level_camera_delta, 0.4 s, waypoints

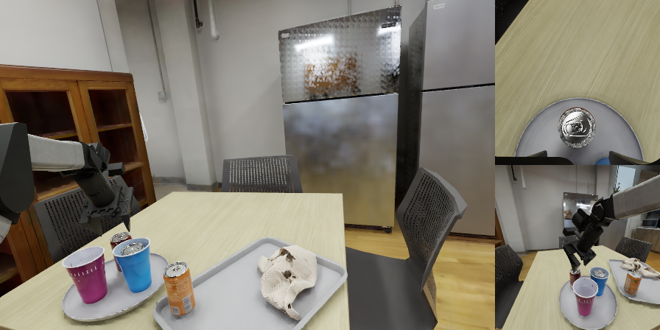R -407 307 665, -9 83 55, 99 0 16, 73. Camera 453, -3 23 97, 99 11 0

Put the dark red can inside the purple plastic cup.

R493550531499500500501
